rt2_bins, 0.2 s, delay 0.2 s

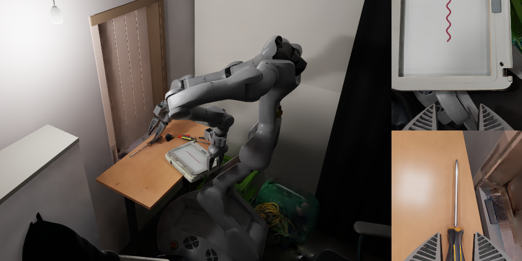R 658 -77 71, 36 40 -84, 92 -30 25, 38. L 226 66 75, 13 -9 -99, -53 -85 1, 49. Camera -235 1462 1308, 31 -77 -56, -93 -37 0

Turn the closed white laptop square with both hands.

0 109 153 135 114 123 174 170 128 128 128 128 128 128 147
